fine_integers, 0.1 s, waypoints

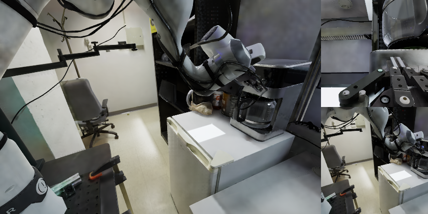R 837 44 267, 76 -10 -64, 14 99 1, 0. Camera 248 -297 462, 33 85 -42, 92 -40 -7
83683,4394,26720,1630,22611,-690,0

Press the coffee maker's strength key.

84754,4450,26670,1577,22501,-670,6
